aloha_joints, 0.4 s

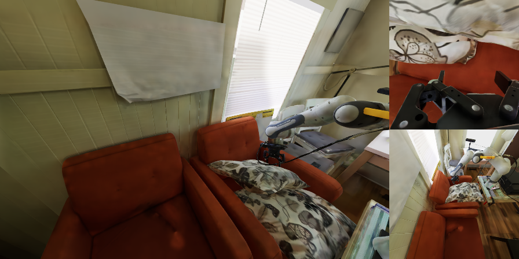R joints -29 67 5 -76 -3 115 64, 519 -232 -170, -41 24 -88, 91 10 -40, 87. Camera 256 663 548, 73 -45 -52, -50 -86 3
[-0.500, 1.177, 0.082, -1.324, -0.046, 2.004, 1.110, 0.99]

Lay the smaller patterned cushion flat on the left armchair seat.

[-0.490, 1.255, 0.079, -1.244, -0.049, 1.985, 1.117, 1.00]
